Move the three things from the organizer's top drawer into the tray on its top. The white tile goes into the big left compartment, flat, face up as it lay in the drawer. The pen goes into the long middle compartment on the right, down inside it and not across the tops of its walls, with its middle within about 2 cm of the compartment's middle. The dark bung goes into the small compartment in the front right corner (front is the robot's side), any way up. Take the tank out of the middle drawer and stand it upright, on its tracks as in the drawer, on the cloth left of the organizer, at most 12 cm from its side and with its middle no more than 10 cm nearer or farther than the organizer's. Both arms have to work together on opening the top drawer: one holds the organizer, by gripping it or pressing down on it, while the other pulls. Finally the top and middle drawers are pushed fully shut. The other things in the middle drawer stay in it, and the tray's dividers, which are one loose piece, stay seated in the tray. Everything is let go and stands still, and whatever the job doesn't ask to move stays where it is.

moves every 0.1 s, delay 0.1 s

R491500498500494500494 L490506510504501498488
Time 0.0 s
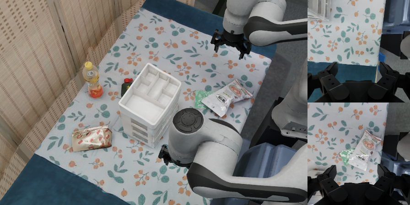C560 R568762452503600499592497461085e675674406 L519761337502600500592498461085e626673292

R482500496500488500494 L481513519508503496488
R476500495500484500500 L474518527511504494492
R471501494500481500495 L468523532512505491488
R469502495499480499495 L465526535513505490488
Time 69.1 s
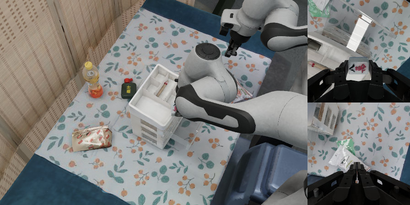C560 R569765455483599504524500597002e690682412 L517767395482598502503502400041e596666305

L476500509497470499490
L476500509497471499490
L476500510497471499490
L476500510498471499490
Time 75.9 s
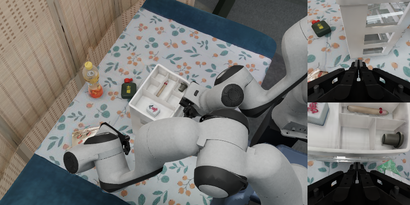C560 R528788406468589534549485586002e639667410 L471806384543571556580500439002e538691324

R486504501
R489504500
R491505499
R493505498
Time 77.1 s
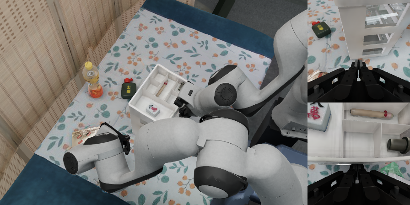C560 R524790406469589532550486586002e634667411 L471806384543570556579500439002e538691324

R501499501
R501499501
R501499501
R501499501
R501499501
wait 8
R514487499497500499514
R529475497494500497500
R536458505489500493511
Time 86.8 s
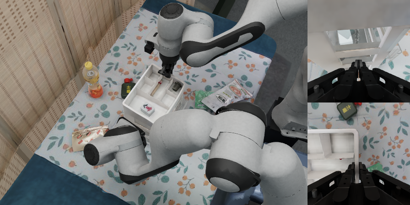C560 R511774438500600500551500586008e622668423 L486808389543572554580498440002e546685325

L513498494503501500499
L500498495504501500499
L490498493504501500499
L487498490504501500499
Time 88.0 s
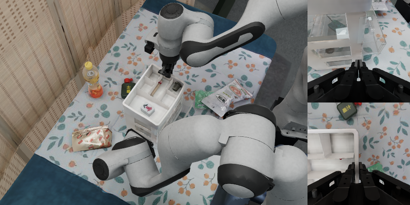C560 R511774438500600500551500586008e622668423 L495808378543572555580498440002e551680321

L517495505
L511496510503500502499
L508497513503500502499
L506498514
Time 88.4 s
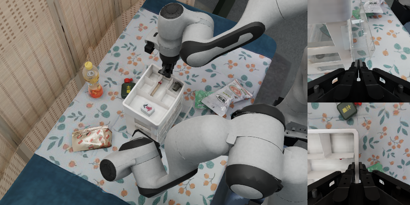C560 R511774438500600500551500586008e622668423 L500807378544572554579498439002e554678320

L505499514
L506499513
L506499512
L511498507
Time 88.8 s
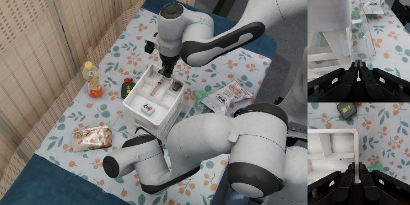C560 R512774438500600500551500586008e622668423 L502807380543572554579498439002e555677321

L517498504
L528498497
L537499491
L543499486503501500499
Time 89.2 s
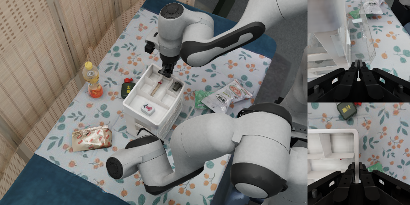C560 R512774438500600500551500586008e623668423 L505807378542572554580499440002e558676320

L544498484503501500499
L540498486503501500499
L530498491503501500499
L524498494503500500499
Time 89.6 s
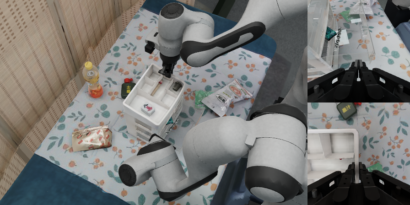C560 R512774438500600500551500586008e623668423 L515808372543572554579498439002e564673317

L520498496504500500499
L517498497504500500499
L515498498504501500499
L513498498503501500499
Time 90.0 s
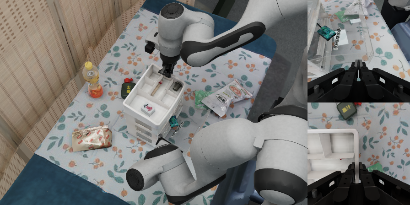C560 R512774438500600500551500586008e623668423 L520808369543572554580498439002e567671315

L512497498503501500499
L512497498503500500499
L512497497503500501499
L509497498504501501499
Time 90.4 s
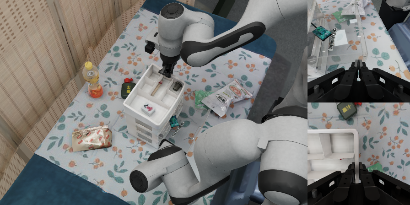C560 R512774438500600500551500586008e623668423 L523808368543572554580497439002e569670315

L506497500504501501499
L503497502504500501499
L503498502503500500499
L503498502503500500499
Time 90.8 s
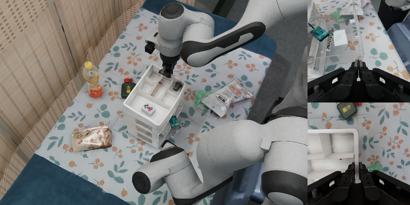C560 R512774438500600500550500586008e623668423 L524808367543572554579498439002e571670314

L503498502503500500499
L503498502503501500499
L503498502
L503498502
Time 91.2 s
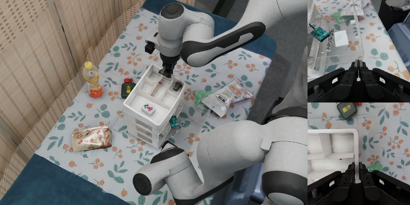C560 R512774438500600500550500586008e623668423 L524808367542572555580500440002e571670314

L503498502
L503498502
L498484499500499499499
L493470496499498499499
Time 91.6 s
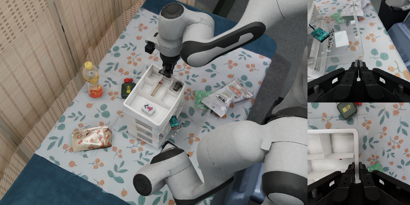C560 R512774438500600500550500586008e623668423 L524807367542571556579500439002e571669313

L489460494498497499499
L489462496494490500499
L490469499490483501499
R499500500500501500520 L494481502486478502499
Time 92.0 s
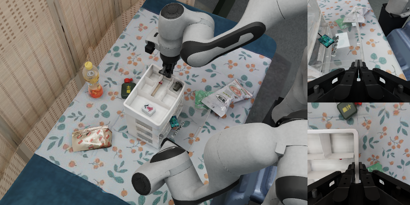C560 R512774438500600500550500586008e623668423 L523798368541571558582499443002e578668311

R499500500500501500520 L497490504484476502499
R499500500500501500519 L499494507484474503499
R499500501500500500511 L498495509484473503499
R499487502 L498495509485473503499
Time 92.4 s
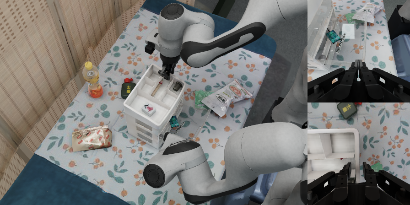C560 R512774438500600500551500586027e623668423 L524795369530578555592492461002e590666308

R499474502 L497494510485472503499
R504460503 L496493510486473503499
R512450504 L495493510487475504499
R515451505 L494493508490479504499
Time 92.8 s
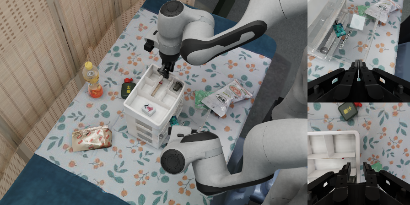C560 R511769438500600500551500586028e624668423 L526794371517586548598489485002e599666307

R528469507500500499494 L494493508491480504499
R539488509500500499494 L494493507491481503499
R546504510 L494493508491481503499
R553513511 L494493509491481504499
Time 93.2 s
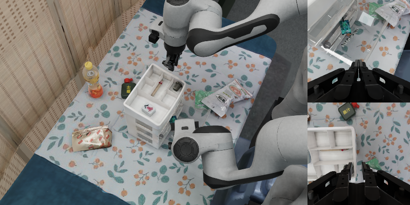C560 R516760438500600500552500585022e632667422 L527793373508590543599489504002e606667306

R555515512 L493492510491481504499
R552513512500497501500 L493492510492481504499
R551513512500497503492 L493492511493481505514
R551513512500497503492 L492491512494480506505
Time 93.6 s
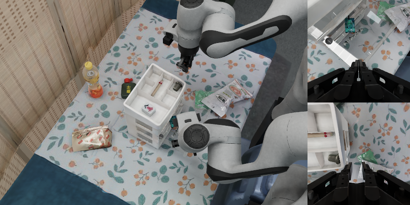C560 R530766440503600500553499585021e641666421 L528793375501593536597491522003e610667307

R550513512500497504494 L492492512495480506500e517504510
R550513512501496504495 L493491515497480507504e516504509
R551513512501496504495 L493491517499480508509
R549513512501496503500 L493490519501481508506
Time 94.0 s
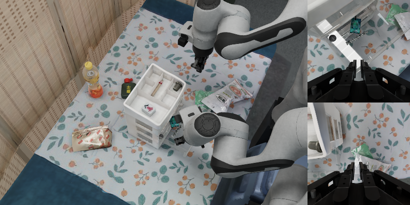C560 R543770442503600499553500585010e652666419 L529793378492595530592495539013e615669309

R550513513502496503500 L494491521506483509515
R550513514502496504500 L494491523510484510515
R548513514503496504500 L495492524512486510512
R549513514503496504492 L497496527514488510519
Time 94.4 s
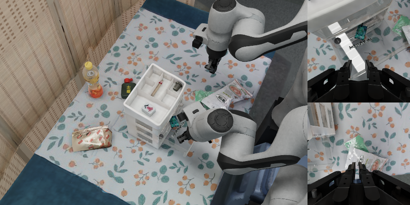C560 R556775444503600497553500585008e662668417 L528791381480593531585501553030e616669310

R547513514503496504492 L498499528514490510516
R542511513503496504494 L498502527512493509516e441490516
R535509512503496504500 L496505523509494506507
R523504511503496504500 L490508525507495505510
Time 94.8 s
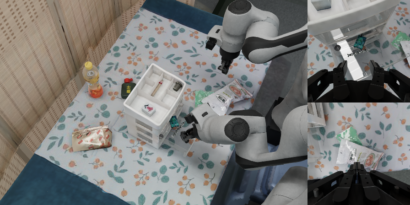C560 R569780445503600497554501584002e673672414 L529790385468585541580501560047e611668309

R513501509503495503500 L486509528506496505510e480503549
R506499509503495503499 L485509530506496504507e487505549
R504499509503496502499 L485508530505497503500e489506543
R503499509502496502499 L486506530505497502500
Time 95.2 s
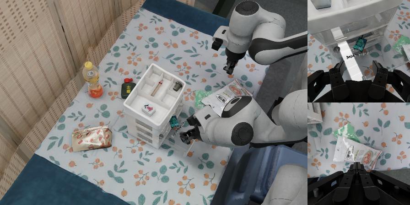C560 R573780446502600498553501585002e678674412 L529793388462582543578502563057e609668318

R503499509502496502499 L487503526505498501500
R503499508502497502499 L490501524505498501500
R502499505 L491499522506498501500
R502499503 L493497520505498502500
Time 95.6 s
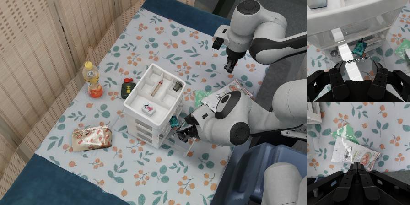C560 R573780448501600499551500586002e679675412 L526797391460580545576502564057e609670327

R501500500 L493494517504499502500
L494492516503499501500e499501503
L495490515503500501500
L496490515504499500500
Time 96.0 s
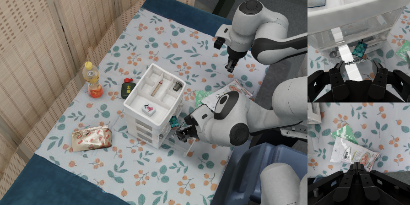C560 R574780448500600500550500587002e680675411 L526798392459579545576502565057e610671330

L497490515504499500500
L497491515504499500500
L497492513503500500500
L498494509e493498498
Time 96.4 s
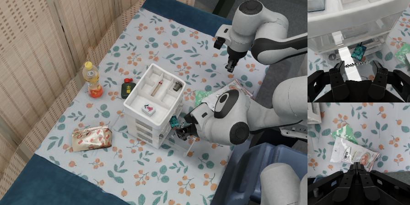C560 R574780448500600500550500587002e680676411 L525797395459578547576501565057e610671330

L499497504
hold
L500502498
L501502498
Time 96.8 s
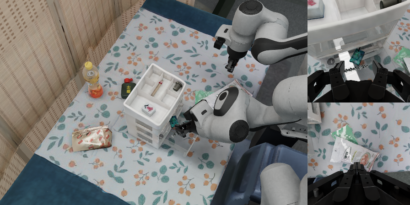C560 R574780448500600500550500587002e680676411 L524796397458577548576501565057e610671330

L501502498
L501501498
hold
hold
